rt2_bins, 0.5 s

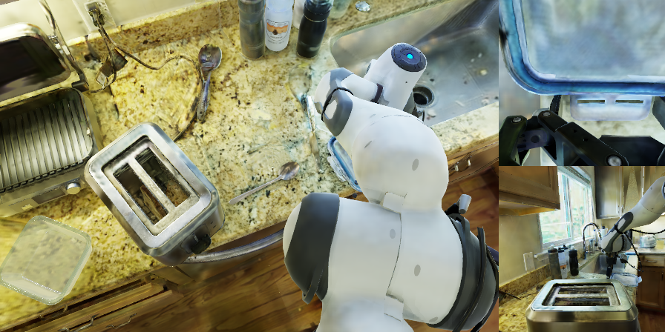R 614 -386 3, 14 2 -99, -19 98 0, 88. Camera 216 6 883, 37 -10 -92, -26 -97 0

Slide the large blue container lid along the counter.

0 120 128 128 127 130 134 0
